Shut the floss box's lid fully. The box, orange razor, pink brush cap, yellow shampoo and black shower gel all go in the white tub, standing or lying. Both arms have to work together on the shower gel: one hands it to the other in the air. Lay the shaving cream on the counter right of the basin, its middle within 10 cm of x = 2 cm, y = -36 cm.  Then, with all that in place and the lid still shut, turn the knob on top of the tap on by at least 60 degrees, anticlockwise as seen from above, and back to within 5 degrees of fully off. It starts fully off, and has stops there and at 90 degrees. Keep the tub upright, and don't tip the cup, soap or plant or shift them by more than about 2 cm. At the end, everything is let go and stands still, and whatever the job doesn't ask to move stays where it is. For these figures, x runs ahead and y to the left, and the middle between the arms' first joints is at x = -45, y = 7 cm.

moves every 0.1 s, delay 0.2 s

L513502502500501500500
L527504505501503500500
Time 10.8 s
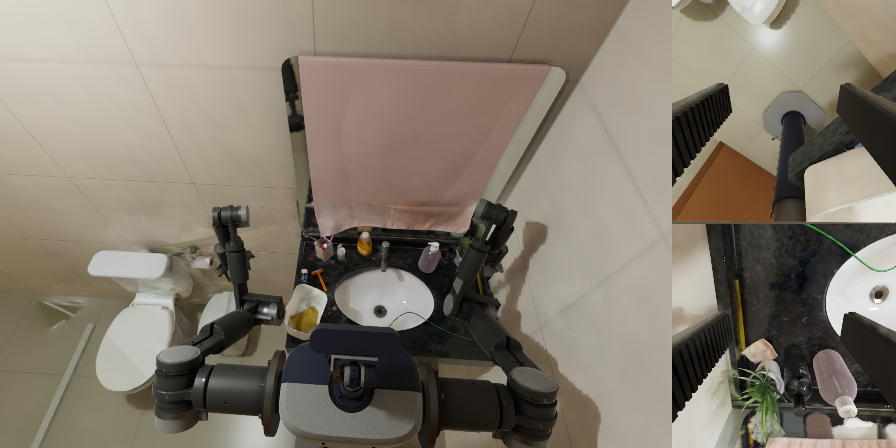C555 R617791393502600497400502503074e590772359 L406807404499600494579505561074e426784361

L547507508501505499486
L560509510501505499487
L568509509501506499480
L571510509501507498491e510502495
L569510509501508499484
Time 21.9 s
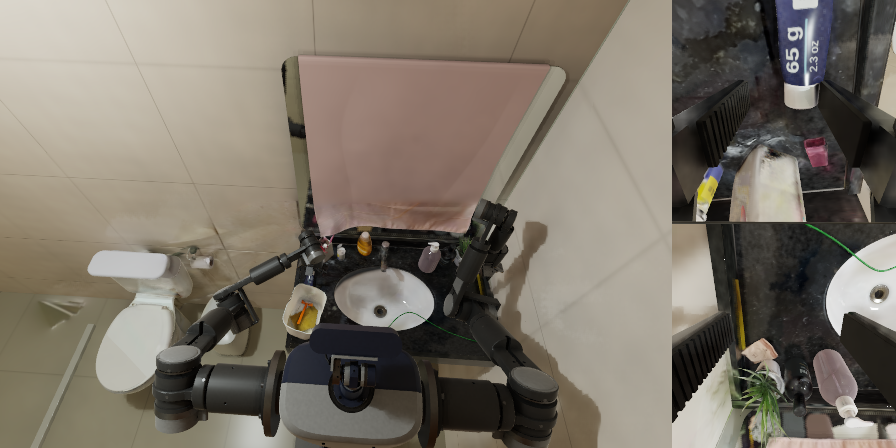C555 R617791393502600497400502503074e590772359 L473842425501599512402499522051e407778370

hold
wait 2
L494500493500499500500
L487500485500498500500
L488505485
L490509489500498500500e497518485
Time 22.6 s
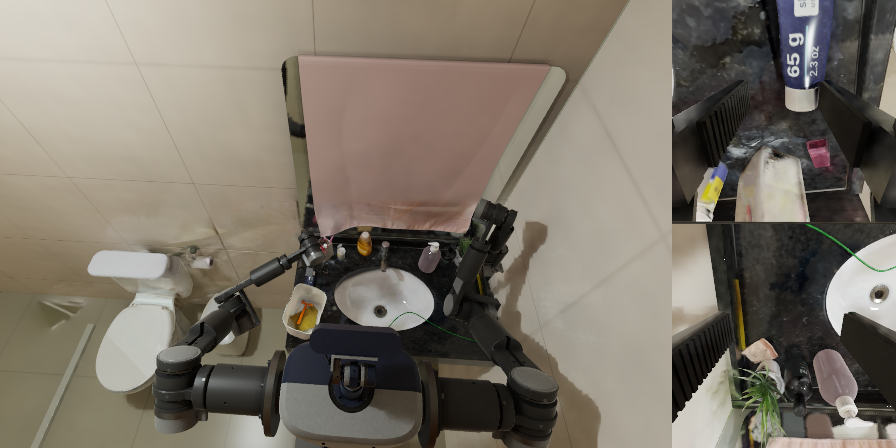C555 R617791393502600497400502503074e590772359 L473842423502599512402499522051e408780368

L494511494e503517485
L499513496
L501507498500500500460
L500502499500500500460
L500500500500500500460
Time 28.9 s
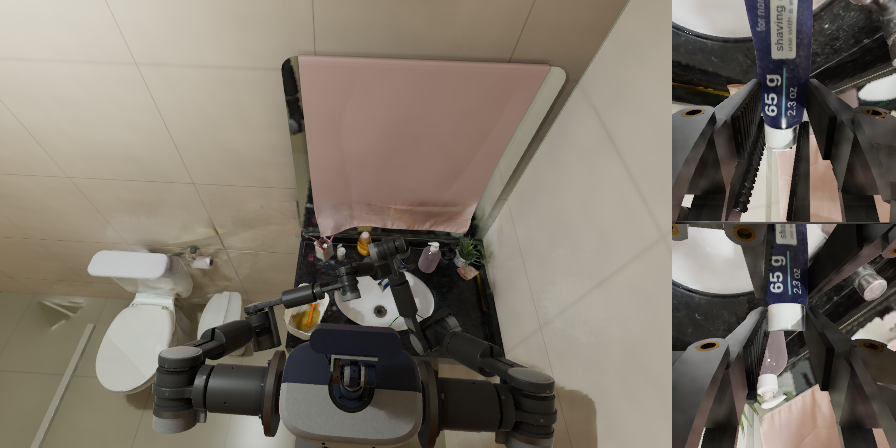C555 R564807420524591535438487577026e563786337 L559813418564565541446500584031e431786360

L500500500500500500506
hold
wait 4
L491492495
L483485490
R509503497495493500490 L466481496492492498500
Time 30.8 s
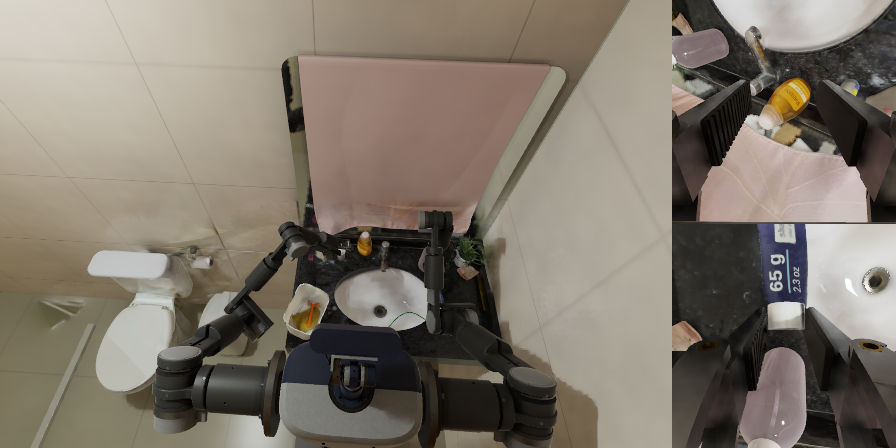C555 R592821410508599490401507489026e577780350 L502799427554581524417556496049e414785363

R528537489484475502490 L434508524472470492500e471495505
R515534493491486501490 L433518527472470493500
R505528498497497500490 L438525526473470493500
R501520499e486500498 L442532524472470492500
R500514498e482498499 L444538522472471492500
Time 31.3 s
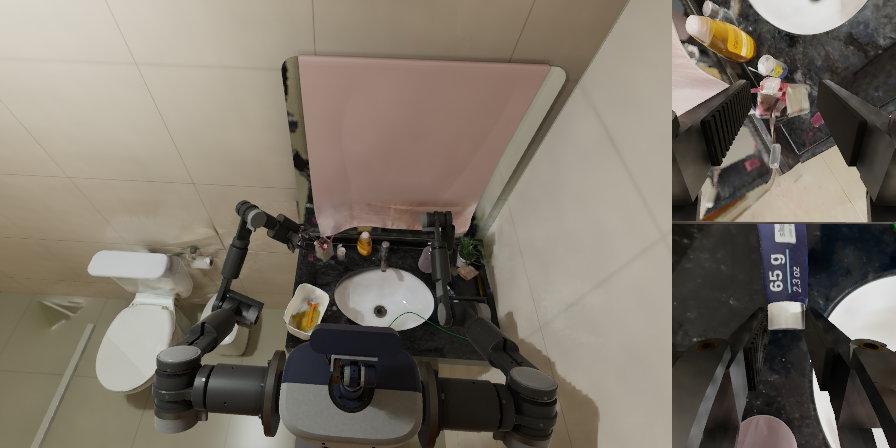C555 R604838406515594469415496447026e584777355 L469804436557582511448546427049e404783365

R494508498 L470546516473472493500
R497502499 L495551511474473493500
L513543503481482494500
Re485494501 L519534499487488496500
Re485494501 L514517498494494498500
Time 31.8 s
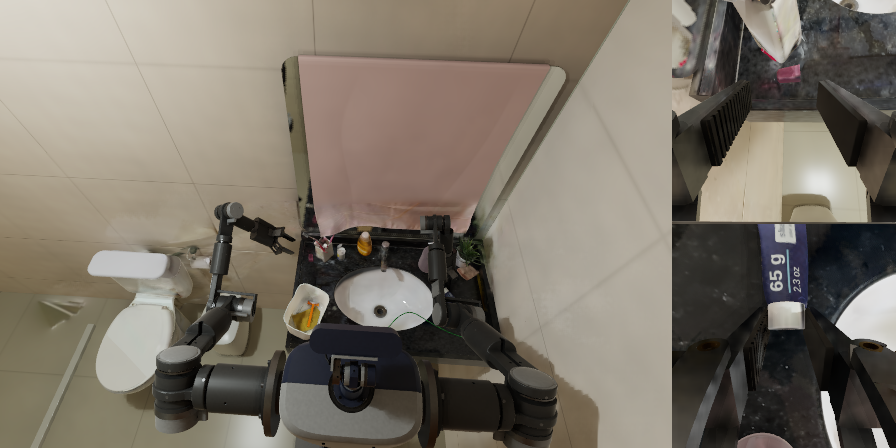C555 R605843405515594468415496447026e580777354 L452826444565576504498507400049e400784363

R494501499 L505506498
hold
R502500500
hold
hold
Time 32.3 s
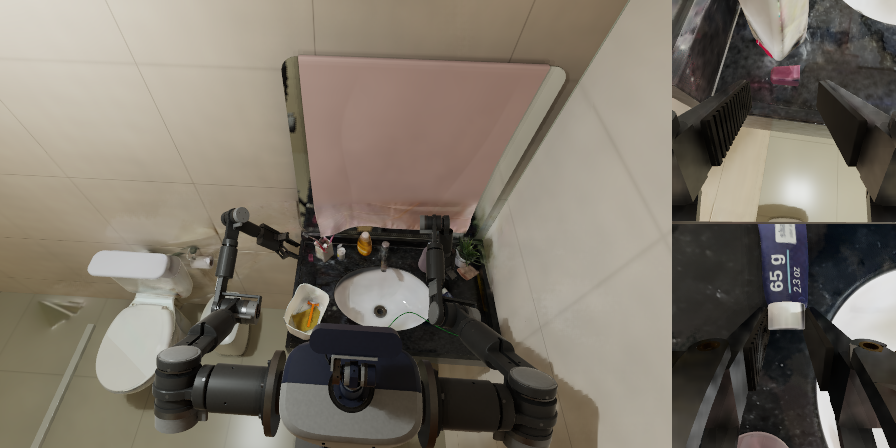C555 R604843405515594468415495447026e578776354 L457832444567574503506499400049e403785362

hold
hold
hold
hold
R500500500500500500518 L508507500500502500500
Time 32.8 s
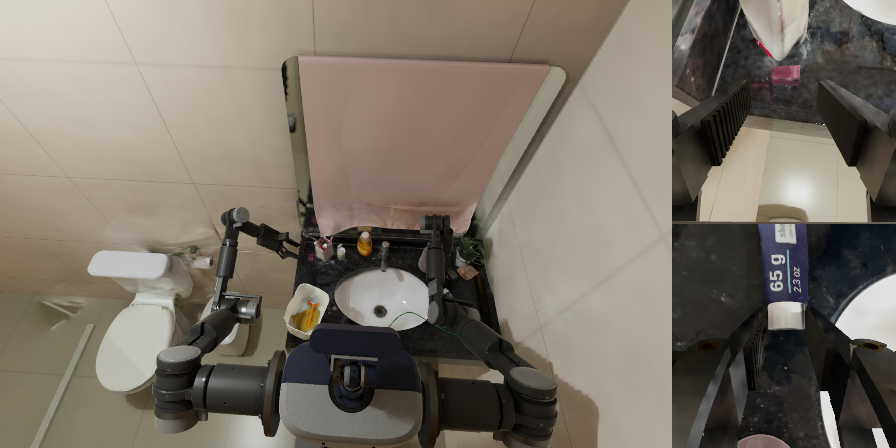C555 R605843405515594468415496447026e577775354 L457832444567574503506499400049e404785362

R500500500500500500518 L514514500
R501500500500500500517 L521520499500503500500
R500500500500500500506 L525524498500504500500
R499487503e492491505 L520520498
R498475506e491484509 L514513499
R489460502 L509509499
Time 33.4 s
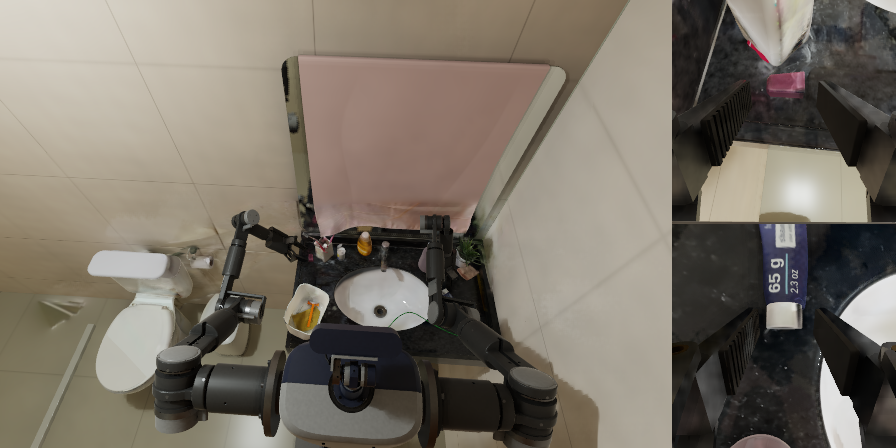C555 R605842405516593468415496447041e576775355 L465841445567574501503499400049e407785363

R486450496 L507507499
R488459495 L504504499500500500460e495500501
R490471495 L502501499500500500460e492500501
R495486496 L499502499500500500462
R498496499e502502499 L499501500500500500469
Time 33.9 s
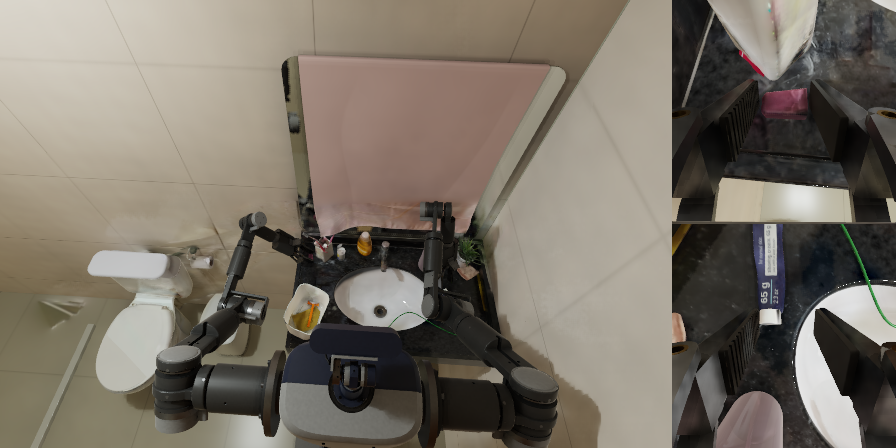C555 R601823404515593468415496448041e572768357 L470844444568574500502499400035e409784363

L499501500500500500469
L499500500500500500469
hold
hold
hold
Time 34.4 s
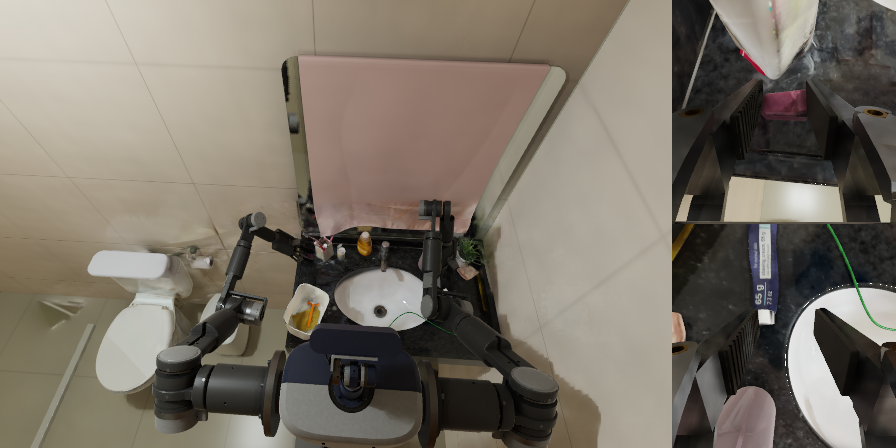C555 R599820403515594468415496447041e571768357 L470844445568574501502499400032e407784363

L497489498500501501490
L494477496500502501490
L491464482501510505490
L489457467502517509490
L493454461504520511490
L497454457504522512490
L504459454504523511490
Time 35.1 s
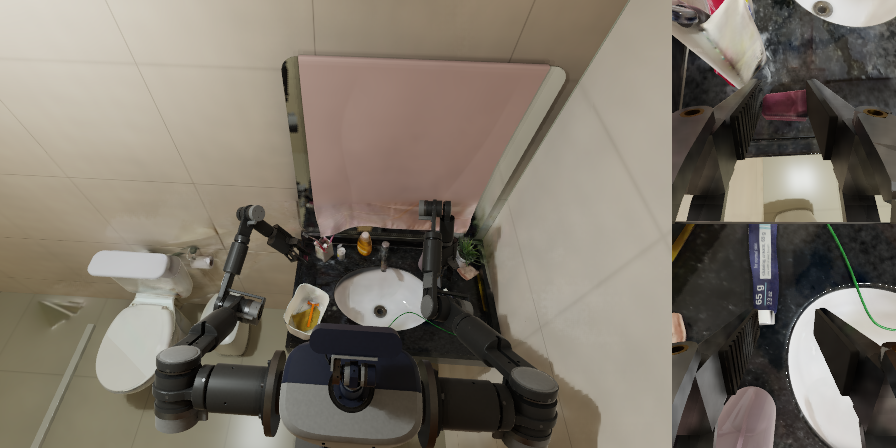C555 R599820403515594468415496447041e571768357 L465830433559580489484498401032e407782365

L509463452504522511490
L511469447504522511490
L511472444504523511490e515494504
L510479440503522511490e515497501
L508485437504522511490
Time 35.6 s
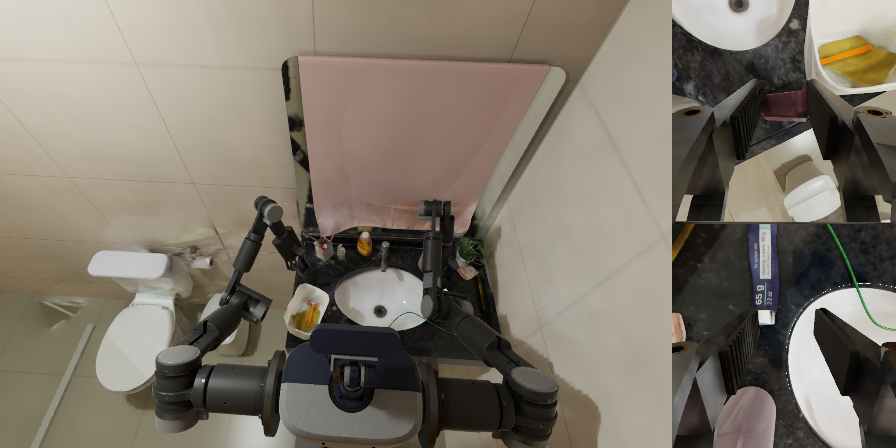C555 R599820403515594468415496447041e571768357 L467811407532591474447495415032e412779368

L508509445503519508490
L507532454502515506490e498520485
L503550470501507504490e481523484
L497558486501502502490
L497555491
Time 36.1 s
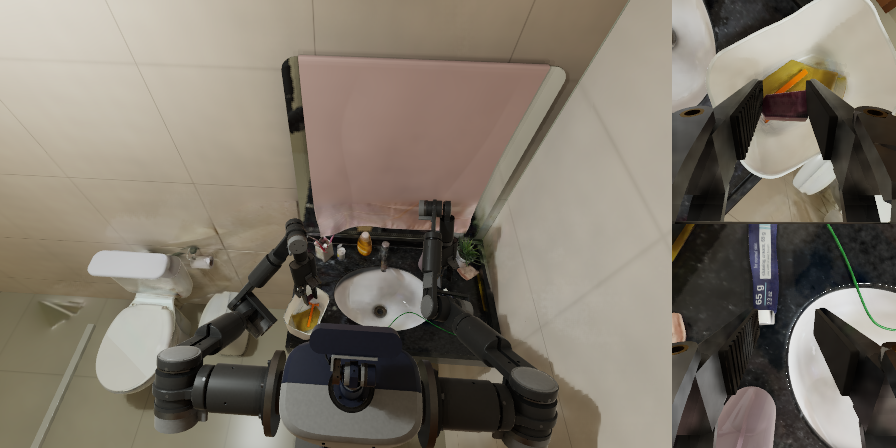C555 R599820403515594468415496447041e571768357 L473814381509596472425488435032e418783364

L499549492
L499534495
L498522497
L499510499
L499503499e495499502
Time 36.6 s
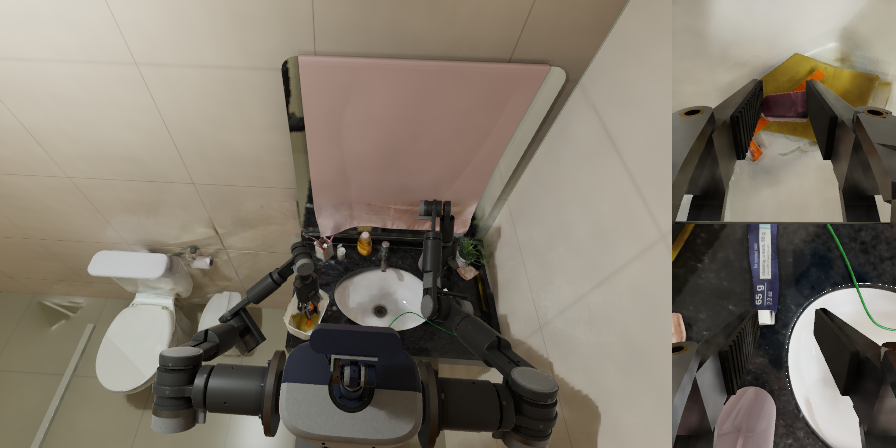C555 R599820403515594468415496447041e571768357 L473837377508596473424488436032e410793357

Le496498503
hold
hold
hold
hold
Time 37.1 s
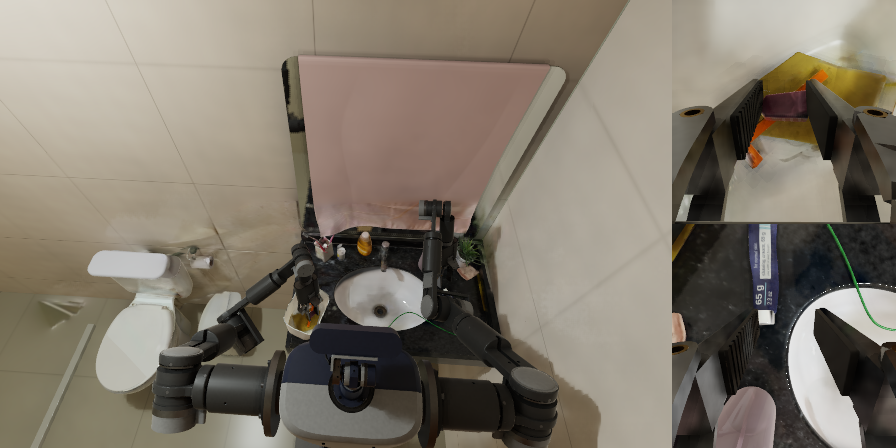C555 R599820403515594468415496447041e571768357 L473839377508596472424488436032e409793356

hold
L500500500500500500514
L500500500500500500511
L500500500500500500510
hold
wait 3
